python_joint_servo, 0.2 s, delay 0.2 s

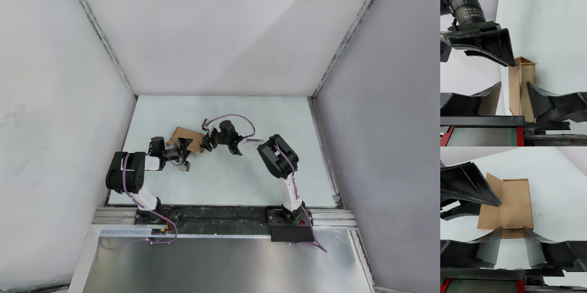R joints 40 121 71 26 -28 -11, 378 106 79, 32 88 -36, 94 -35 -1, 54. L joints -1 95 27 30 59 106, 345 172 79, 40 -86 -32, -40 15 -90, 63. Camera -179 2 985, 50 2 -87, 1 -100 -1
right.servo_j([0.691, 2.120, 1.246, 0.454, -0.485, -0.184])
right.gripper.move(0.054)
left.servo_j([-0.023, 1.656, 0.472, 0.523, 1.023, 1.842])
left.gripper.move(0.063)

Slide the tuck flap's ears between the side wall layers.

right.servo_j([0.695, 2.108, 1.270, 0.349, -0.471, -0.211])
right.gripper.move(0.053)
left.gripper.move(0.062)
